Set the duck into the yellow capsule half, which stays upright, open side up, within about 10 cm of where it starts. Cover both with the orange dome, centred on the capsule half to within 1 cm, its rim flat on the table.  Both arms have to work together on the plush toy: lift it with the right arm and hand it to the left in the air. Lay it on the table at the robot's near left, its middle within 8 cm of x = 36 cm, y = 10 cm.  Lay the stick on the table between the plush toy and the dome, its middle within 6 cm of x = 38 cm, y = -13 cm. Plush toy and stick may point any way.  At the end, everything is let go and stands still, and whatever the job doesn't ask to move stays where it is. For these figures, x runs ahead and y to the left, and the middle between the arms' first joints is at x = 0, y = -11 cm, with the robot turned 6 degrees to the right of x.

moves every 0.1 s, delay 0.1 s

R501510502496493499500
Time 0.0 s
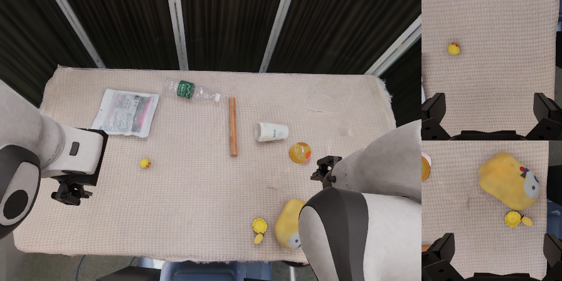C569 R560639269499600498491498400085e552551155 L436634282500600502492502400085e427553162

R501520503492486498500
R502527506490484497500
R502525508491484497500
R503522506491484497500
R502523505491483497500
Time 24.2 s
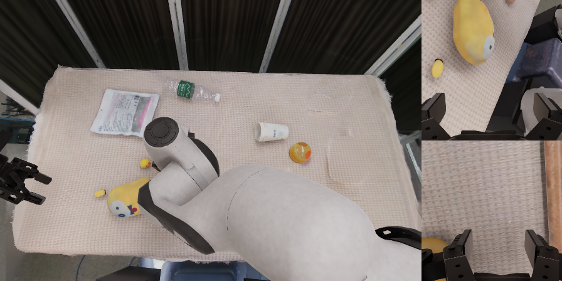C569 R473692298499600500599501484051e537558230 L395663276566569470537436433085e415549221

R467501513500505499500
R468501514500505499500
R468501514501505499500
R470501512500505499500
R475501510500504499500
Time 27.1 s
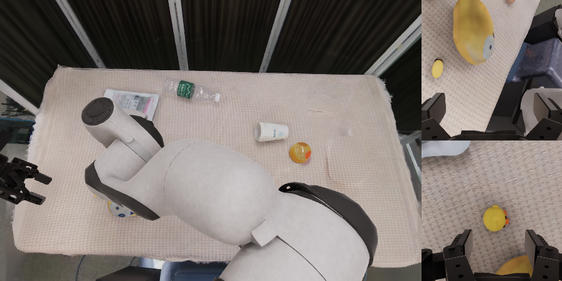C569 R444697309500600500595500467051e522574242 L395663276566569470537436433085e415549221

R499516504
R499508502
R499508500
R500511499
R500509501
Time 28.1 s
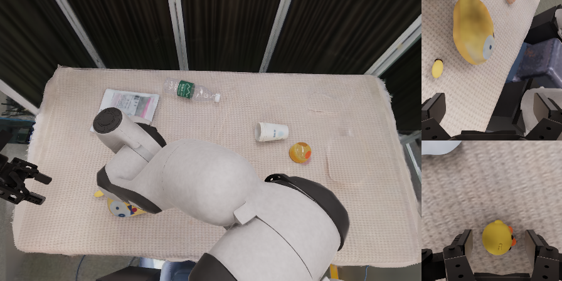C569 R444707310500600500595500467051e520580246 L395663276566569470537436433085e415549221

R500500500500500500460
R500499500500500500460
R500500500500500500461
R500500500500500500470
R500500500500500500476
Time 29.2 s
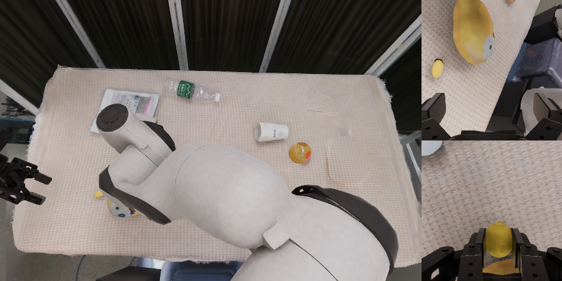C569 R454695305500600499595499468024e527568238 L395663276566569470537436433085e415549221

R526493485498499501490
R529491483498499502490
R530494482497499502490
R530498483497499502490
R529499483498498501490
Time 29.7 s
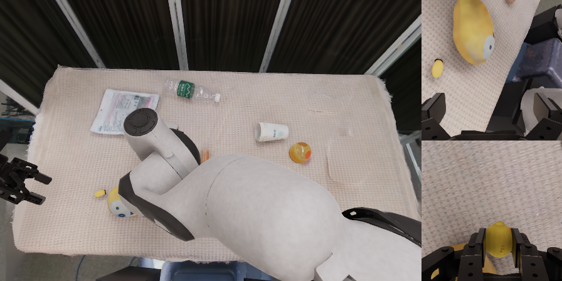C569 R469692297499600494595499469024e535560231 L395663276566569470537436433085e415549221

R529499483498499501490
R530499483498499501490
R530499484498499502490
R529501484498499502490
R529500483498499501490
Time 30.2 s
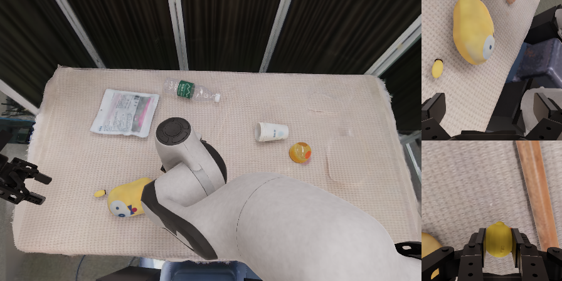C569 R485692288498600491596499471024e541554223 L395663276566569470537436433085e415549221

R529500483498499501490
R529500484498499501490
R530500484498499502490
R530500484498499502490
R529500484498499501490
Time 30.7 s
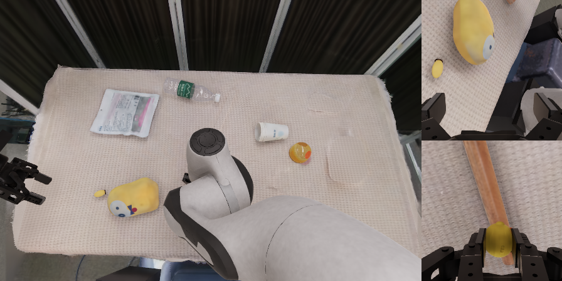C569 R501692280497599487596500473024e545550215 L395663276566569470537436433085e415549221

R529500483498499501490
R529500484
R530500484498499501490
R531500484498499501490
R530500484497499501490
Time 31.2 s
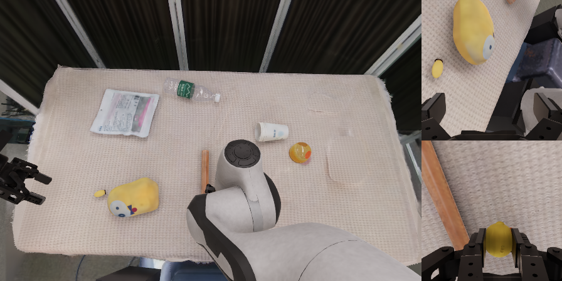C569 R516693272496598483597499474024e547547206 L395663276566569470537436433085e415549221

R530500485
R530500484498499501490
R529500484
R528500485498499501490
R517500491
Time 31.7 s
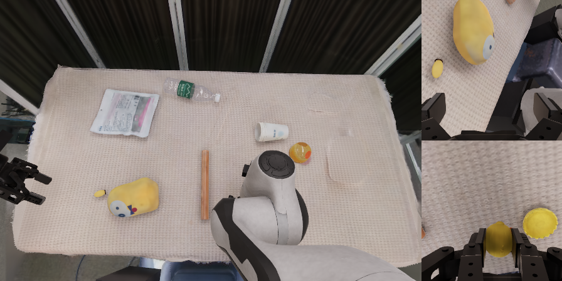C569 R532693264496598480597499476024e548545199 L395663276566569470537436433085e415549221

R512500493
R513500494499499501490
R516500492
R512500494
R508499495
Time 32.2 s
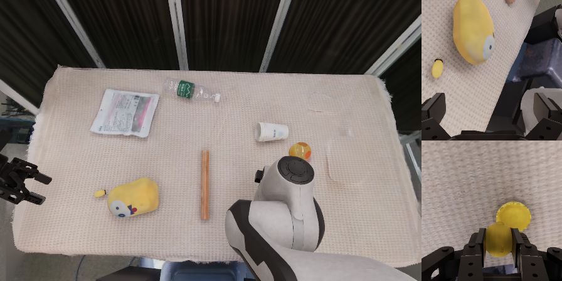C569 R538694260495597478597500477024e549545196 L395663276566569470537436433085e415549221

R508499495
R508499496499499500490
R507500497
R507500497
R507500497
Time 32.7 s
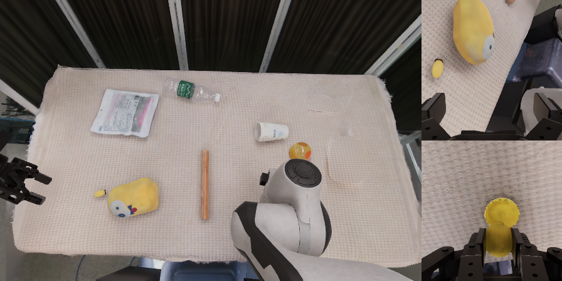C569 R541693259495597477597500477024e550545194 L395663276566569470537436433085e415549221

R504500498
hold
hold
hold
R500509499
R499516499
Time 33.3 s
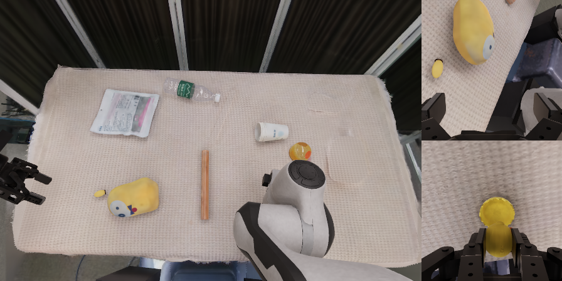C569 R542694258495597477597500477024e550545195 L395663276566569470537436433085e415549221

R499520499
R499514500
R500509501
R500508501
R501509501
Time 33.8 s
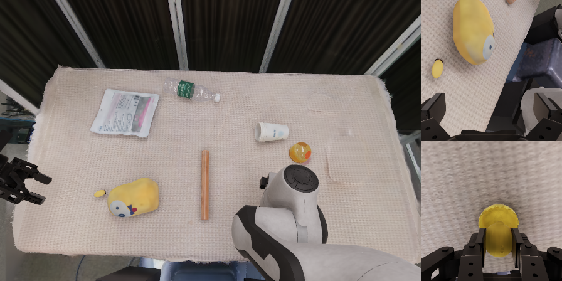C569 R542701258495597477598500478024e551546203 L395663276566569470537436433085e415549221

R501508501
R501507501
R500508500
R500506500
R500503501500500501524
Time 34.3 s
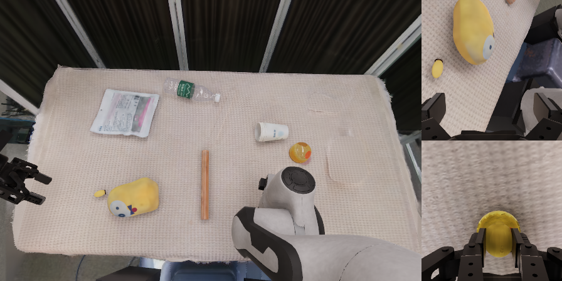C569 R542705257495597477598500478023e552547208 L395663276566569470537436433085e415549221

R501500501500500501524
R501500500500501500524
R500500499499501500517
R500500500499500500508
hold
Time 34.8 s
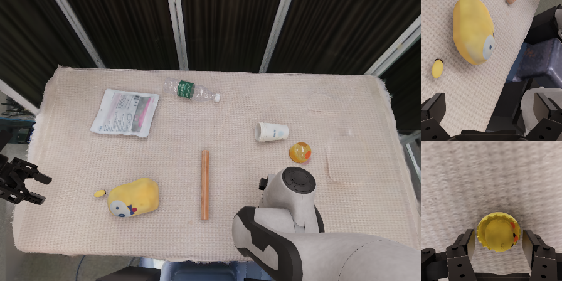C569 R542705258495597477597500477047e552547209 L395663276566569470537436433085e415549221

hold
hold
hold
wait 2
R503480504500498500537
R505461509500497500537
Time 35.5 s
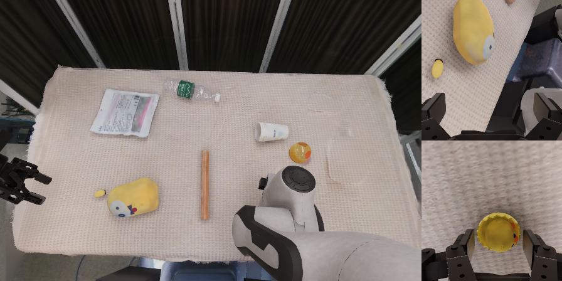C569 R542704258495597476598500479050e552547208 L395663276566569470537436433085e415549221

R511462519501495500534
R515480525500494500526
R518498527499495500518
R518498529499495501509
R516495530500495500500
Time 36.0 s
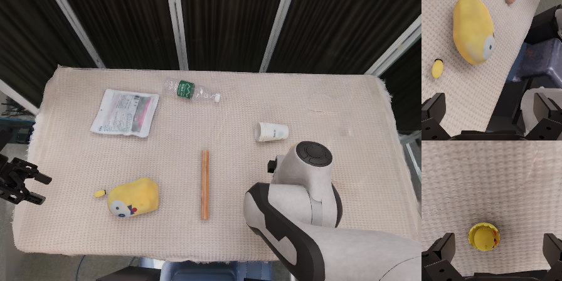C569 R550692271497597477599500488085e553546204 L395663276566569470537436433085e415549221

R515498528500495500500
R517502529499495500500
R517501530499495500500
R517500529500495500500
R516500529500494500500
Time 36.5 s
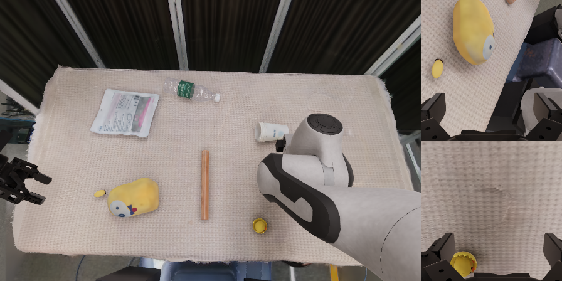C569 R559692286499597476600500497085e557549215 L395663276566569470537436433085e415549221

R517501529500494500500
R516500530499495500500
R516501530499495501500
R516500530500494501500
R516500530500495500500
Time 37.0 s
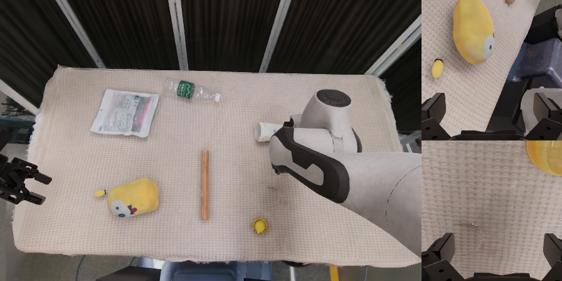C569 R569692301501597476600500507085e562554226 L395663276566569470537436433085e415549221

R516500529499495500500
R515501529499494500500
R514501528500495500500
R508500517
R505499513500498501500
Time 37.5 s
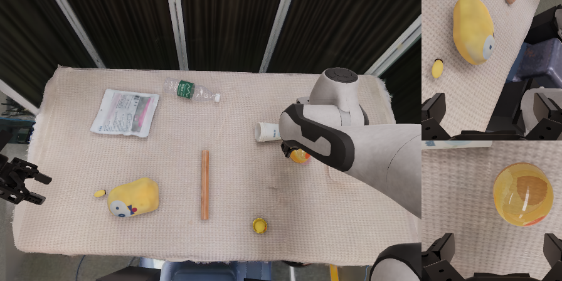C569 R577693315504597476599500515085e565560235 L395663276566569470537436433085e415549221

R506499512500497501500
R507500515500497500500
R506501512
R502500509500498500500
R502498507
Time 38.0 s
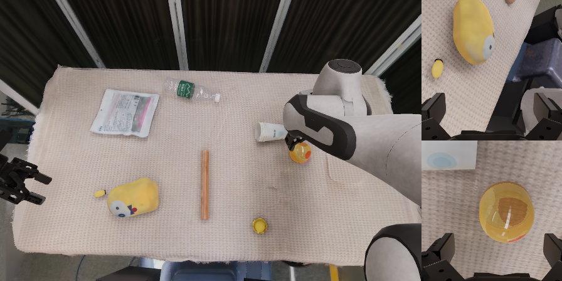C569 R580693320505597476598500519085e567563238 L395663276566569470537436433085e415549221

R502499507
R502500507500498501500
R502500507
R502500506
R500499504
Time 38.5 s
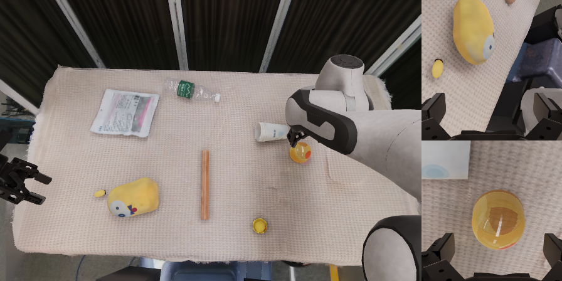C569 R583693323505597476598500520085e567564240 L395663276566569470537436433085e415549221

R498500501
R498499500
R498499500
R498499500
R498499500
R498499500
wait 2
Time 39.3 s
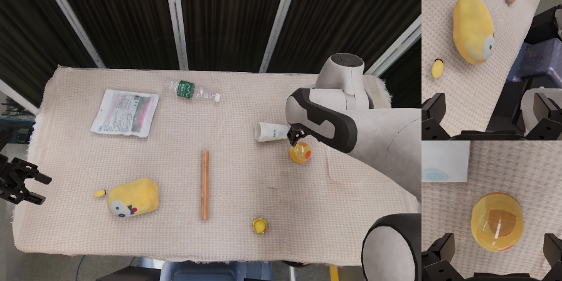C569 R582693324505597476598500521085e568565241 L395663276566569470537436433085e415549221

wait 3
R500512497
R501523494
R502528494
R503519498
R502511499
R502509499
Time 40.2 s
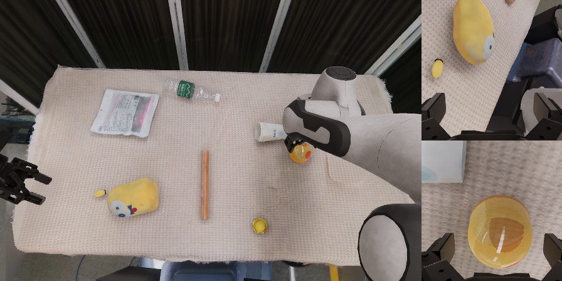C569 R582702321504597476598501521085e569567243 L395663276566569470537436433085e415549221

R502512498
R502511499
R502508500
R501505500
R502506500
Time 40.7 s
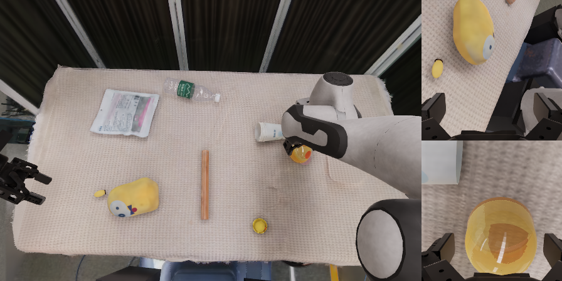C569 R582706320504597476598501521085e569569244 L395663276566569470537436433085e415549221

R502507500
R502508500
R501505500500500499460
R501502500500500499460
R501501501500500499460
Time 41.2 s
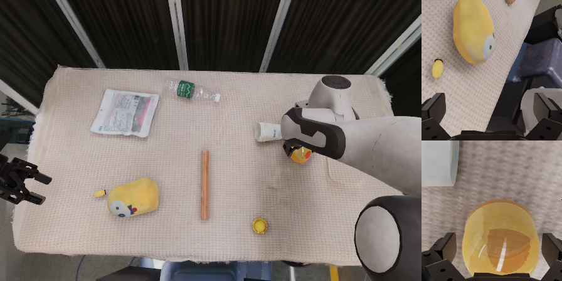C569 R583709320504597476598501521073e569570245 L395663276566569470537436433085e415549221

R501501501500500499460
R501501500500500499460
R501501500500500500460
R501501500500500500460
hold
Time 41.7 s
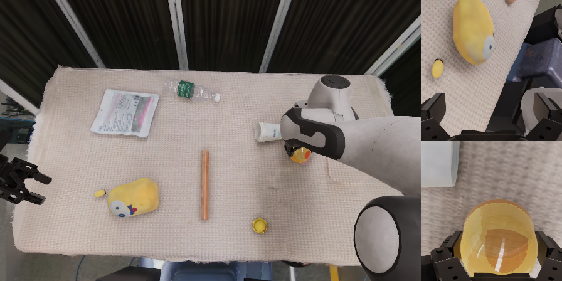C569 R583708320505597476598500521066e569569244 L395663276566569470537436433085e415549221

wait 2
R495485490
R489468480
R482459468
R478463465
R478483466
R479492469
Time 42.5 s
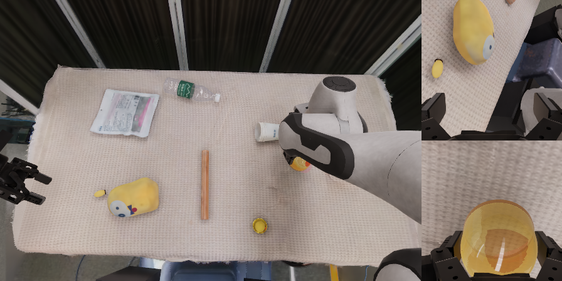C569 R575694306505597476598500521066e564557230 L395663276566569470537436433085e415549221

R482494475
R482493473
R481494472
R481496472
R481497473
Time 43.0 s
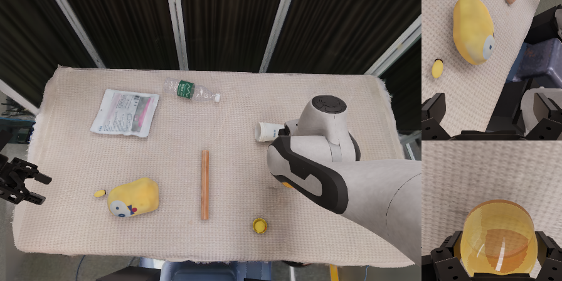C569 R565693292505597476598500521066e559551220 L395663276566569470537436433085e415549221

R481497472
R482498473
R481498473
R481498472
R481498473
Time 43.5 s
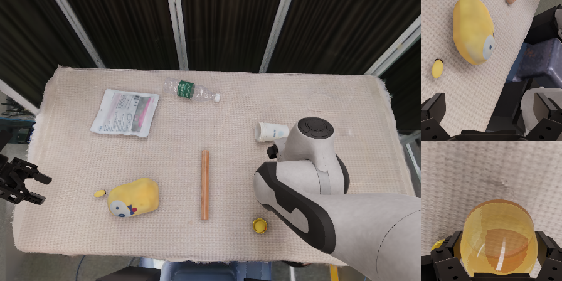C569 R557693279505597476598500521066e555548211 L395663276566569470537436433085e415549221

R481497473
R482498474
R483498474
R489498484
R492498488
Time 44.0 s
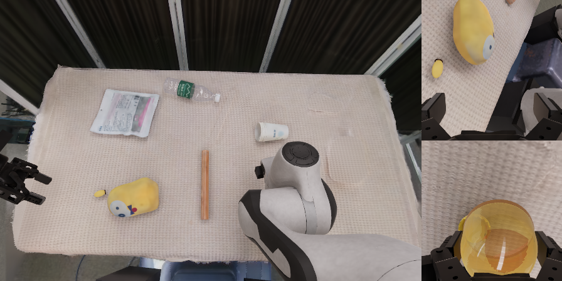C569 R548692265505597476598500521066e551545200 L395663276566569470537436433085e415549221

R492499489
R491499486
R492498489
R494498491
R495499493
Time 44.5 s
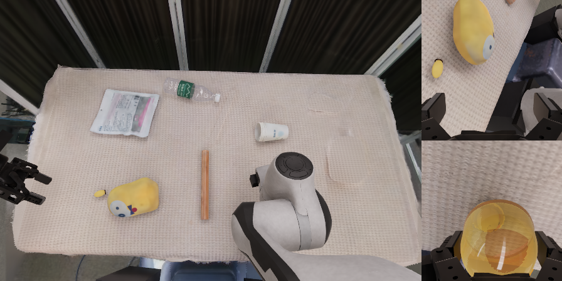C569 R545692261505597476598500521066e550545195 L395663276566569470537436433085e415549221

R495498493
R495498493
R495499493
R496499495
R498499497
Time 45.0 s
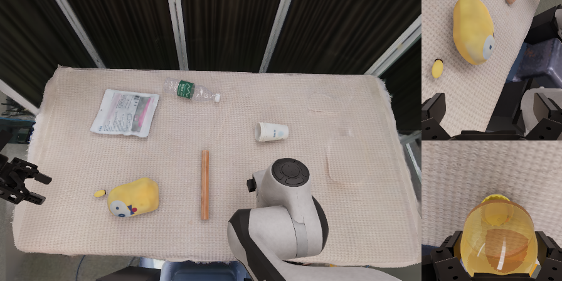C569 R542692258505597476598500521066e549545193 L395663276566569470537436433085e415549221

R499498499
R499498499
hold
hold
hold
hold
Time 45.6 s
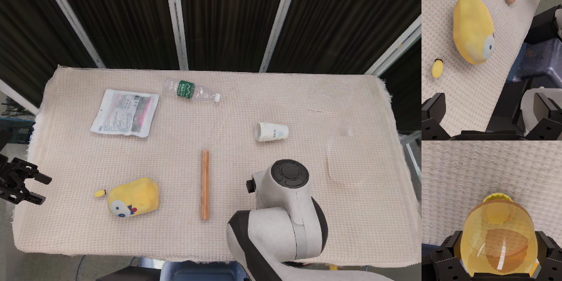C569 R542692257505597476598500521066e549545194 L395663276566569470537436433085e415549221

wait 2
R500513500
R500524500
R501529501
R502520502
R501512503
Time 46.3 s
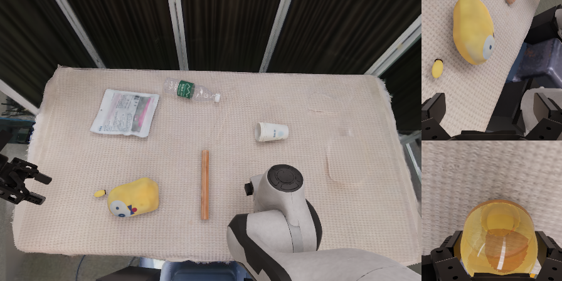C569 R542701257504597476598501520066e550546203 L395663276566569470537436433085e415549221

R500511501
R500513501
R501510502
R501508502
R501505501
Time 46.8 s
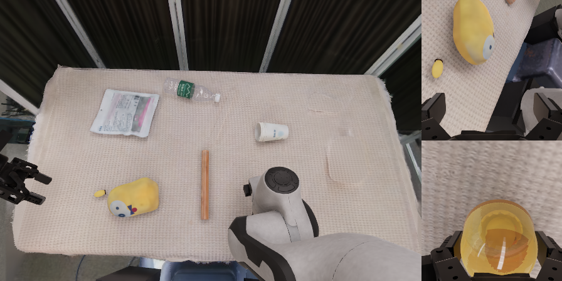C569 R542705257505597476598500521066e551547209 L395663276566569470537436433085e415549221

R501506501
R502507502
R501508502
R501506501500500500519
R501502501500500500519
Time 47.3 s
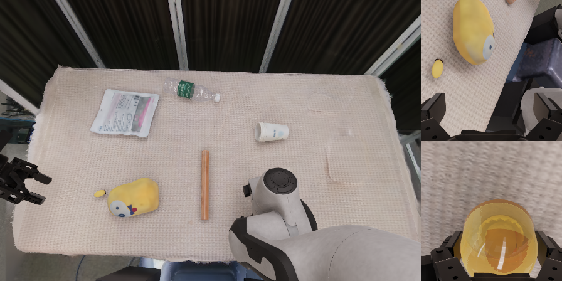C569 R542708257505597476598500521066e552548213 L395663276566569470537436433085e415549221

R501501501500500500519
R501501501500500500513
hold
hold
hold
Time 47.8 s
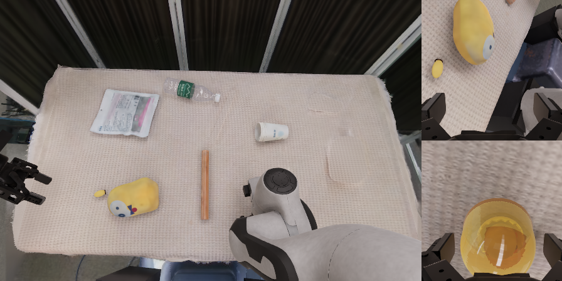C569 R542708257505597476598500520085e552548213 L395663276566569470537436433085e415549221

hold
hold
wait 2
R500478503
R499457505
R498441506
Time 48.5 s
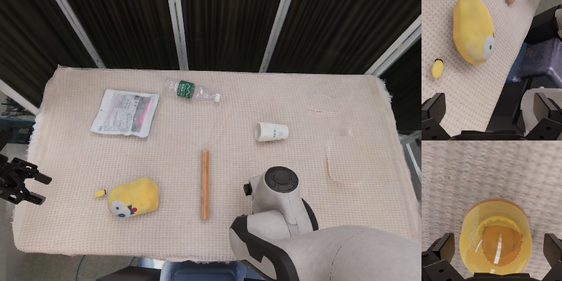C569 R542701259505597476598500520085e551547206 L395663276566569470537436433085e415549221

R496444503
R497451503
R498450504
R497469502
R497491498
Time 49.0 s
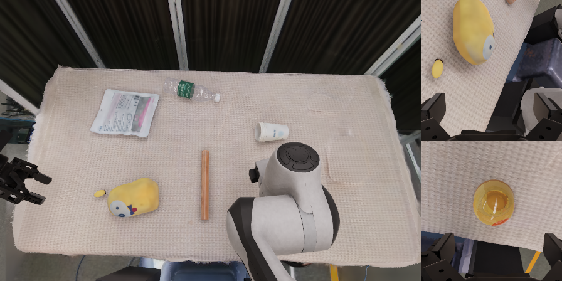C569 R542674262505597477598500520085e548545181 L395663276566569470537436433085e415549221

R498507497
R499503499
R499497501
R499498499
hold
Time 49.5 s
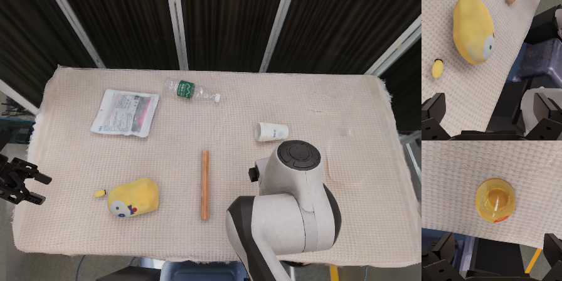C569 R541676261505597476598500520085e548545180 L395663276566569470537436433085e415549221

hold
hold
hold
hold
hold
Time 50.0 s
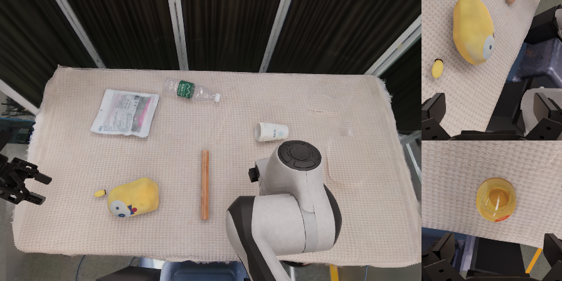C569 R541676261505597476598500521085e548545179 L395663276566569470537436433085e415549221

hold
hold
hold
hold
hold
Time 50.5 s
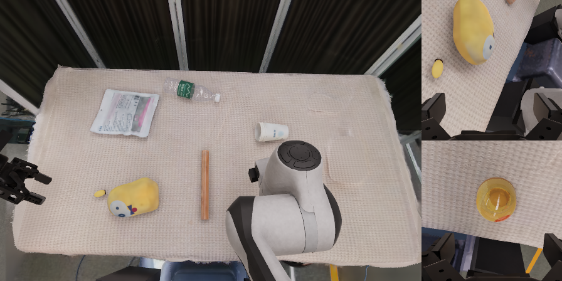C569 R541676261505597476598500521085e548545179 L395663276566569470537436433085e415549221

hold
hold
hold
hold
hold
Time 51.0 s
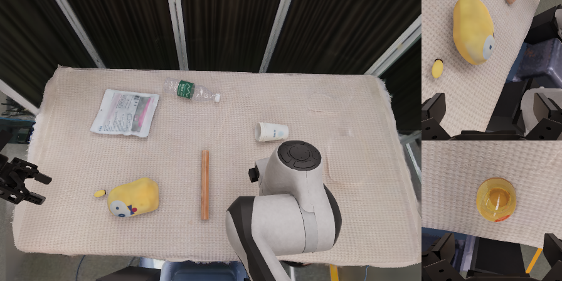C569 R541676261505597476598500521085e548545179 L395663276566569470537436433085e415549221

done
